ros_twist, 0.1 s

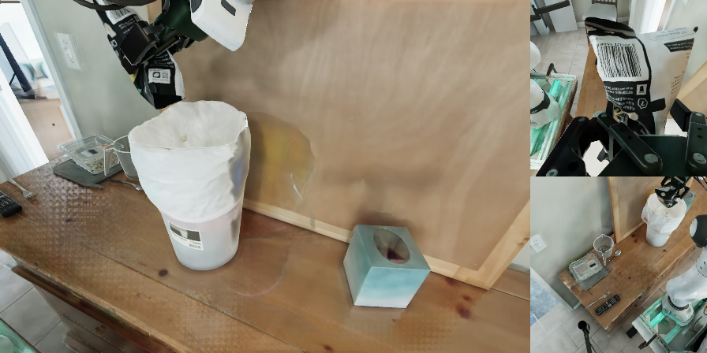R 404 -179 431, -3 81 -59, 100 8 5, 72. Camera 75 -559 525, 75 34 -56, 44 -90 5

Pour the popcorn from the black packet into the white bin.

twist: {linear: {x: 0.010, y: -0.093, z: -0.010}, angular: {x: 0.95, y: 0.06, z: -0.14}}
gripper: {position: 0.055}
